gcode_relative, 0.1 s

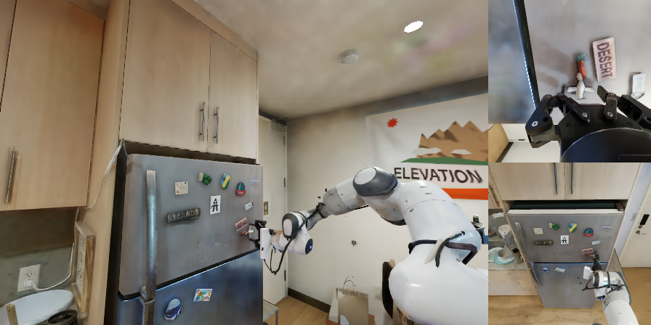R 806 -250 439, 100 5 0, 0 2 100, 78. Camera 19 541 709, 73 -68 10, -68 -73 1

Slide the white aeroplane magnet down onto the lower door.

G91 G1 X0.0 Y0.0 Z0.0 A-0.2 B0.1 C-0.3 S48.4
